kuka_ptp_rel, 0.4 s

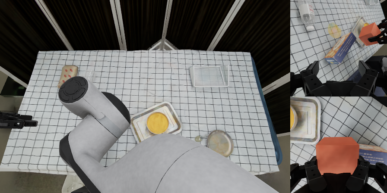R joints 23 6 25 -128 -5 134 154, 363 145 191, 1 -1 -100, -53 85 -1, 62. L joints 13 -9 32 -140 -31 104 32, 344 418 243, 13 -66 -74, -36 -73 58, 78. Camera 219 -12 833, 37 0 -93, 2 -100 1

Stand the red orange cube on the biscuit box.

R: PTP_REL {A1 2.95, A2 4.54, A3 0.32, A4 4.16, A5 -3.01, A6 -0.02, A7 3.05}
R: GRIP(22.5)
L: PTP_REL {A1 -0.02, A2 -0.16, A3 -0.02, A4 -0.19, A5 0.03, A6 -0.14, A7 0.02}
L: GRIP(77.6)
